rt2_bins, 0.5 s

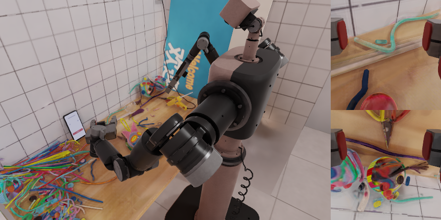R 557 -351 105, 47 12 -87, -25 97 0, 106. L 713 115 30, 71 -63 -31, -65 -76 3, 106. Camera -169 702 788, 49 -67 -56, -81 -59 0

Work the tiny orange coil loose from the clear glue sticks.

0 128 128 128 128 128 128 0 126 128 129 128 128 128 1
